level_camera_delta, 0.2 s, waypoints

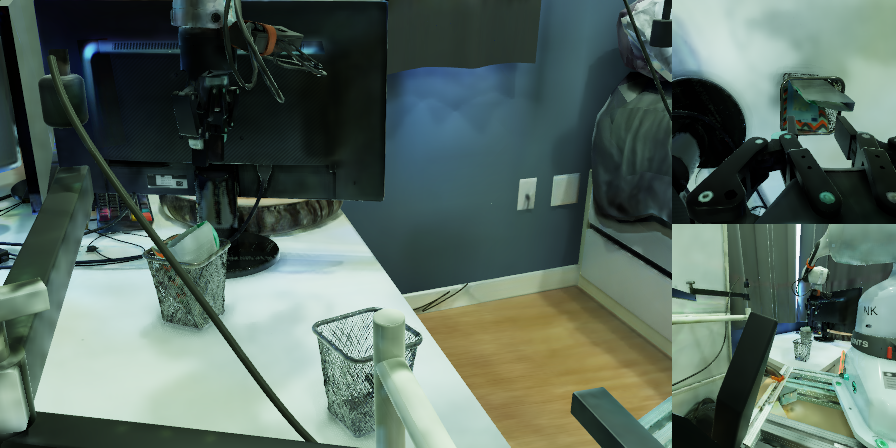R -174 278 974, -4 99 -11, -35 -12 -93, 40. Camera 514, 0 36 93, 100 0 0

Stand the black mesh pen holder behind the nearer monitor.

done
